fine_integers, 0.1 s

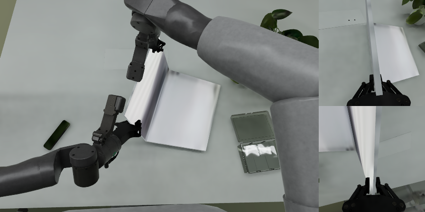R 583 20 255, 31 0 -95, 26 96 8, 14. L 353 64 170, 62 -40 -67, -30 -92 27, 9. Camera 147 3 858, 36 -2 -93, 0 -100 2
58251,1984,25529,3913,28029,601,1429,35345,6362,16996,25652,-2522,10174,899

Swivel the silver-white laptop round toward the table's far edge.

58759,3623,25638,2515,27988,1253,26,35589,3554,17479,25631,-1520,10503,0
